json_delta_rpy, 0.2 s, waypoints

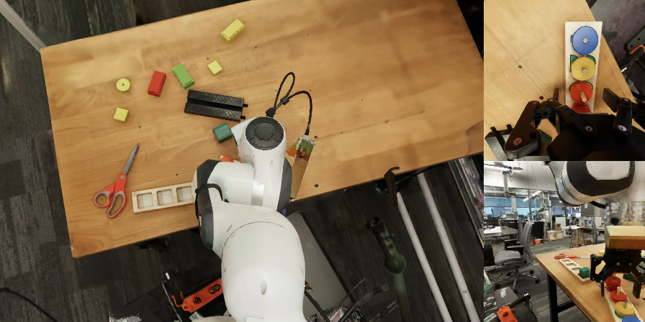R 324 -185 24, -1 0 -100, -69 72 1, 72. Camera 119 -40 1118, 23 -11 -97, -44 -90 0

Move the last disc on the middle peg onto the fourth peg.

{"arm": {"position": {"x": 1.6, "y": 1.0, "z": 1.6}, "rotation": {"roll": 0.1, "pitch": -1.0, "yaw": 0.3}, "grip": 0.88}}
